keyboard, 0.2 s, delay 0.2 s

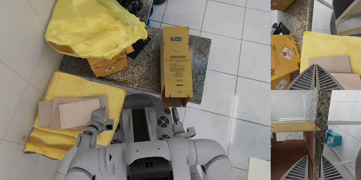R 224 1419 387, -12 25 96, -1 97 -26, 26. L -213 1303 365, 9 72 69, -9 69 -71, 0. Camera 1442, -2 94 34, 100 2 0

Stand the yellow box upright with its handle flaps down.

R> f2 w8 x1
